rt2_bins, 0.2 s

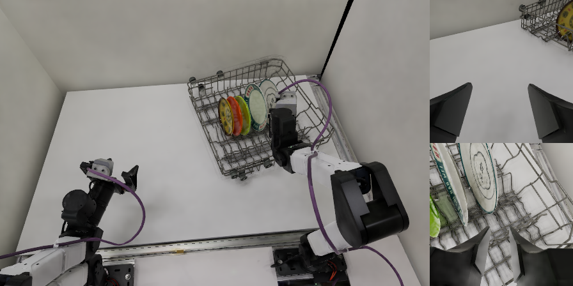R 414 -297 139, 88 -30 -36, -25 -95 18, 29. L 298 232 146, 95 -31 -1, -31 -95 -7, 85. Camera -118 -34 846, 56 -3 -83, -8 -100 -2

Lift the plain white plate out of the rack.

0 133 129 127 126 132 128 169 128 128 128 128 128 128 0
